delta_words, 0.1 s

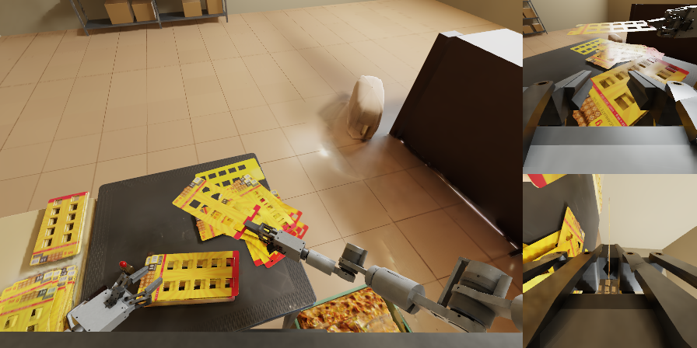R -41 786 439, -86 5 51, -7 -100 -1, 1. L -344 802 269, 49 41 77, 85 -1 -53, 51. Base. Camera 940, 0 76 65, 100 0 0

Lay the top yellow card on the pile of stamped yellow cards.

R right 38 down 16 away 39 tipnear 2 cw 12 tipright 1 close 1 L right 0 tipaway 0 open 1 B500500500
